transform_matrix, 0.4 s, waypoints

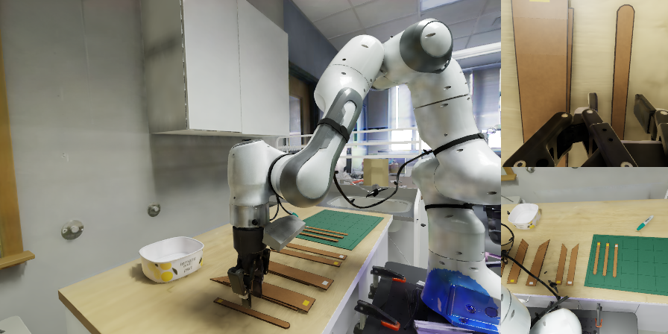R 369 383 33, 0 0 -100, -8 100 0, 39. Camera 49 797 362, 60 -80 -7, -80 -60 -4
matrix: -0.997 -0.082 -0.002 0.369 -0.082 0.997 0.002 0.383 0.002 0.002 -1.000 0.033; gripper: 0.039

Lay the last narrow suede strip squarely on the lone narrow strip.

matrix: -0.996 -0.089 -0.001 0.375 -0.089 0.996 0.004 0.392 0.001 0.004 -1.000 0.014
